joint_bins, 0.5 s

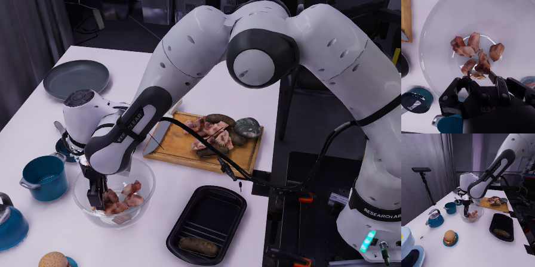R joints -3 49 3 -93 -3 143 -10, 680 -2 47, 0 0 -100, -20 98 0, 59. Camera 260 712 970, 15 -74 -66, -98 -20 0

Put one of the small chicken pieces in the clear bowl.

129 126 127 127 129 127 127 168
